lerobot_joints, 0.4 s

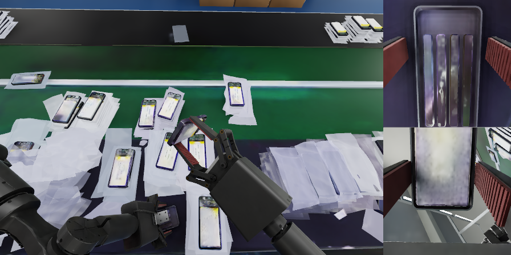R joints -54 86 138 -78 80 106 65, 592 -103 338, 13 98 -13, -71 -1 -71, 65. L joints -2 116 -10 -31 -73 71 -54, 429 -165 14, 23 -13 -97, -49 -87 0, 77. Camera 473 -224 667, 36 33 -87, 70 -72 2
{"right_j1.pos": -54.2, "right_j2.pos": 86.0, "right_j3.pos": 137.9, "right_j4.pos": -78.3, "right_j5.pos": 79.7, "right_j6.pos": 105.8, "right_j7.pos": 65.0, "right_grip.pos": 75, "left_j1.pos": -1.9, "left_j2.pos": 115.6, "left_j3.pos": -10.4, "left_j4.pos": -31.2, "left_j5.pos": -73.0, "left_j6.pos": 70.9, "left_j7.pos": -53.5, "left_grip.pos": 90}

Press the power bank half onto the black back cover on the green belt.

{"right_j1.pos": -54.2, "right_j2.pos": 86.0, "right_j3.pos": 137.9, "right_j4.pos": -78.3, "right_j5.pos": 79.7, "right_j6.pos": 105.8, "right_j7.pos": 65.0, "right_grip.pos": 28, "left_j1.pos": -4.1, "left_j2.pos": 110.1, "left_j3.pos": -13.5, "left_j4.pos": -42.1, "left_j5.pos": -72.3, "left_j6.pos": 75.4, "left_j7.pos": -60.1, "left_grip.pos": 92}
